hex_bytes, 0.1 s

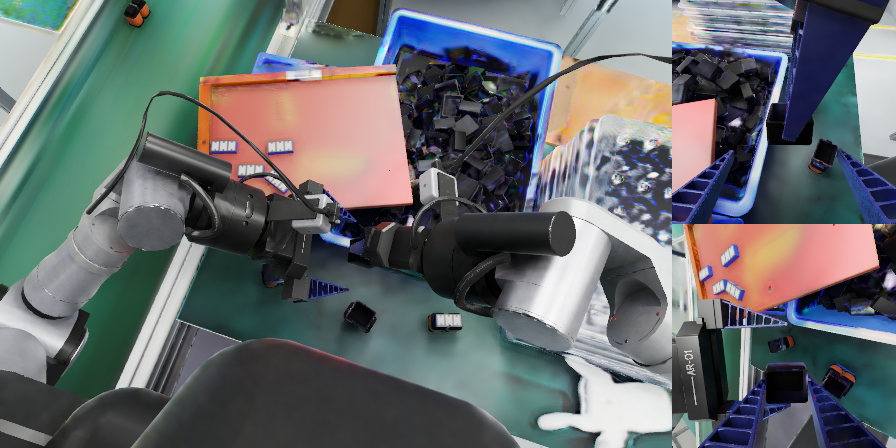R 43 613 165, -51 79 34, 81 57 -11, 42. L 15 644 172, 82 56 -10, -12 -1 -99, 103. Camera 835, 0 95 32, 100 0 0

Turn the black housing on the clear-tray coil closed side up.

800800800800800800B777F9802800800800800000
